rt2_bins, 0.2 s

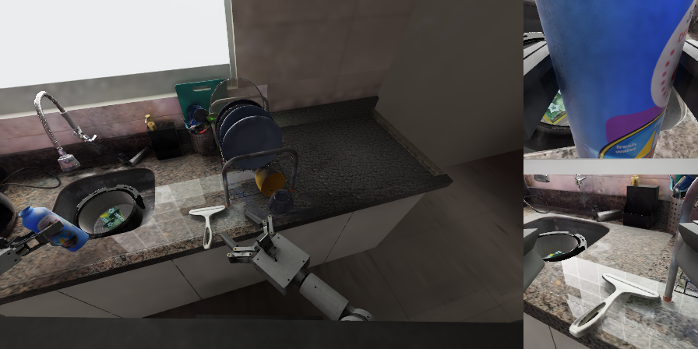R 400 66 221, 67 73 -15, 74 -68 0, 72. L 433 629 140, 92 -21 -32, -8 -92 38, 61. Base. Camera 106 -1 758, 66 0 -75, 1 -100 1

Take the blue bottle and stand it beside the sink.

0 128 128 128 128 128 128 0 119 164 127 149 124 133 65 128 128 128
